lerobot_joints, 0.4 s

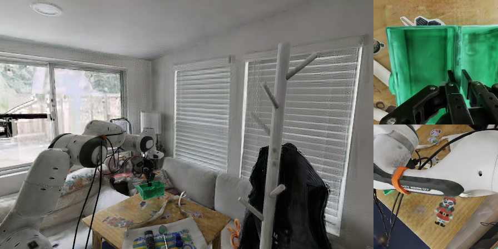R joints 13 24 11 -87 -5 110 39, 629 253 101, 0 -1 -100, 23 97 -1, 13. Camera -36 -735 621, 70 71 -13, 71 -70 2
{"j1.pos": 13.4, "j2.pos": 23.6, "j3.pos": 10.7, "j4.pos": -86.6, "j5.pos": -5.1, "j6.pos": 109.8, "j7.pos": 38.9, "grip.pos": 15}

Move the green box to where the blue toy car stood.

{"j1.pos": 13.4, "j2.pos": 23.8, "j3.pos": 10.7, "j4.pos": -86.5, "j5.pos": -4.7, "j6.pos": 109.9, "j7.pos": 38.8, "grip.pos": 0}
